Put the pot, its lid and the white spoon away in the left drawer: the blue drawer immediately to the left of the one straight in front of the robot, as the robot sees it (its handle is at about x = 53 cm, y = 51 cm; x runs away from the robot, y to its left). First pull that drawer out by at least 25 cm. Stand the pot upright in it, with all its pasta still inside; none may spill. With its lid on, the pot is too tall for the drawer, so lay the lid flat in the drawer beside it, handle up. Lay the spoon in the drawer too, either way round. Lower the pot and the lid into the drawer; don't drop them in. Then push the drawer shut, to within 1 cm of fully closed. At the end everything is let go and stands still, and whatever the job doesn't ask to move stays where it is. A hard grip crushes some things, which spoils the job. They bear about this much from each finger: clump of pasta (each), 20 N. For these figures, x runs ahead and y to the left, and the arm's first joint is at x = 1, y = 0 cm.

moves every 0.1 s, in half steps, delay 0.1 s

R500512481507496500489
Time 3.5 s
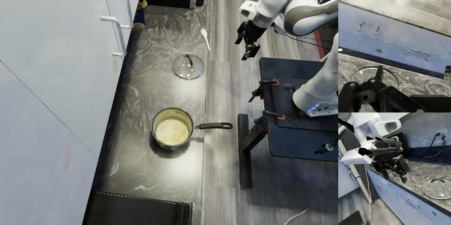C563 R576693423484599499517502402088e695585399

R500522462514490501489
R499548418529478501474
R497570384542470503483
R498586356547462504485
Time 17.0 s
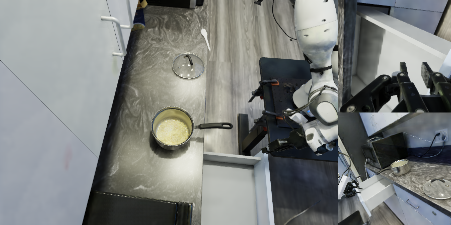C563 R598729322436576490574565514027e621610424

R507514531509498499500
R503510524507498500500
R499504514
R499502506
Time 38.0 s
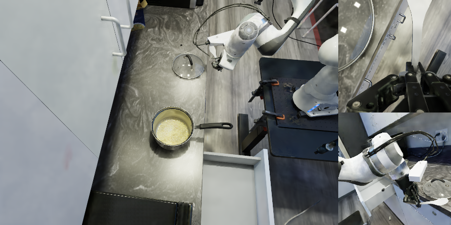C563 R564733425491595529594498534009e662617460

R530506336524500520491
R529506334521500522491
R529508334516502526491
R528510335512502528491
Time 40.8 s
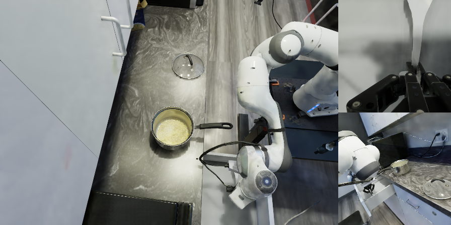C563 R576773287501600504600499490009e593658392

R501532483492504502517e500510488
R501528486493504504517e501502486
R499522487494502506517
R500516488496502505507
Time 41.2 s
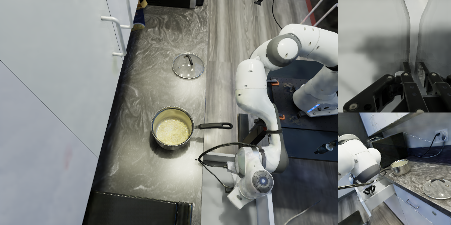C563 R576777286502600502599498490022e593661391

R499510491496502505500
R500508493496504505500
R500508493496504505500
R501508494496504505500
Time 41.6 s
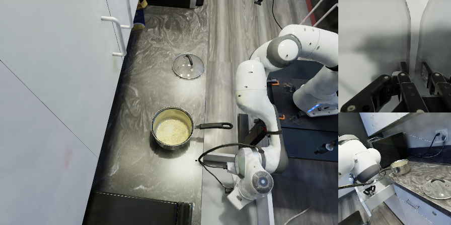C563 R576778285502600502599498490026e593661391

R500506496
hold
hold
hold
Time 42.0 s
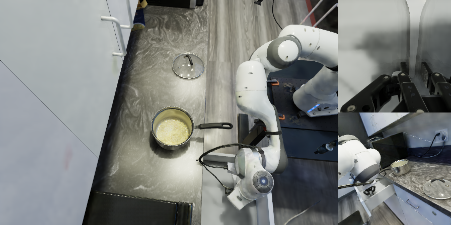C563 R576779284500600500599500488026e593661390

R500500504
R503498505
R503498505
R503500505
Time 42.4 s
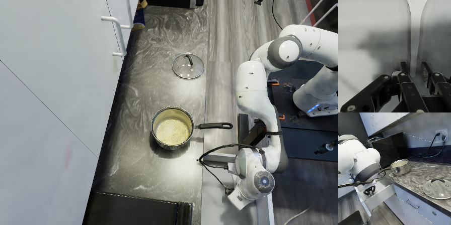C563 R576779284499600500599501488026e593660390

R502500503
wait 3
R501478502
R501456502
R488422512500496500500
R479396520501492502500
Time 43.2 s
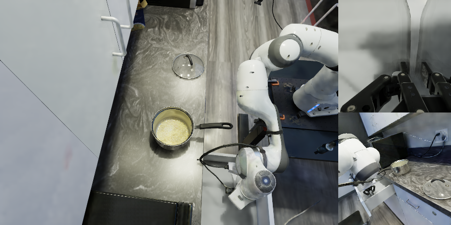C563 R576777284498600500599501489026e593658391

R453374546505482509500
R433362570509472515500
R414358586512464519500
R408356594515460521500
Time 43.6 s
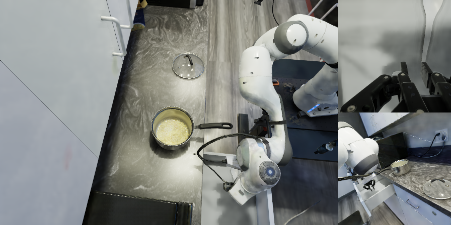C563 R567760288491600499600509496026e595649397

R410356598515460521500
R413354596516460518500
R417352594515460517500
R418348593516462514500
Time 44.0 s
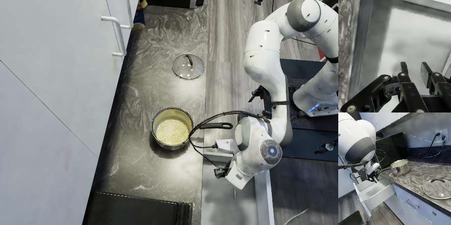C563 R552740301479598500597521515026e599636408

R420348592514462510500
R421346589511464507500
R421350593509466504500
R422354598507466500500
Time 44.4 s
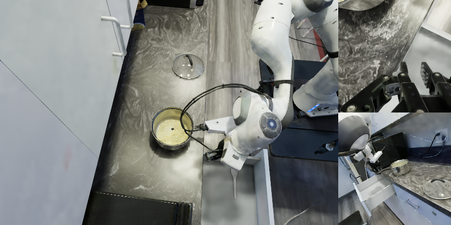C563 R537716315470595500590528534026e607626420

R429376602505470497500
R433394605502472492500
R445428609497474488500
R452452612493476485500
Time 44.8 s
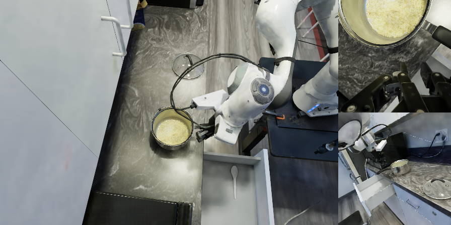C563 R527702330470595498584527547026e614622430

R463482619488476481507
R471502621485476479507
R481508599483480480509
R489506573482484483500
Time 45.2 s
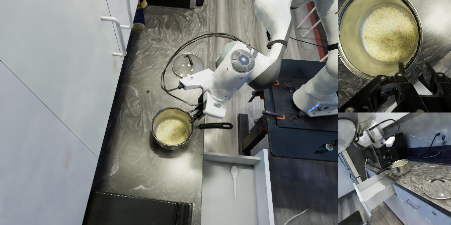C563 R523702347475597496581523554033e618624438

R494496536483488487500
R497486511486490490500
R499478498489492493500
R498474497491494494500
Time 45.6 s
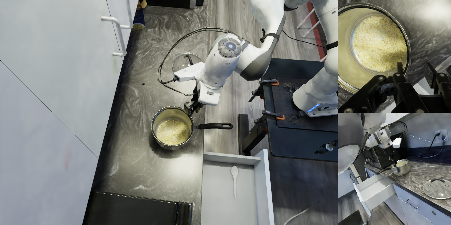C563 R522706354479597491580522556036e620629445

R497474499492496495500
R497476502494496494500
R494480506495496496500
R493488507495498496500
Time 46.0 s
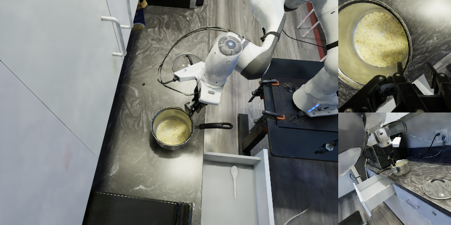C563 R523704353481597489579522557036e620630445

R493494504
hold
hold
hold
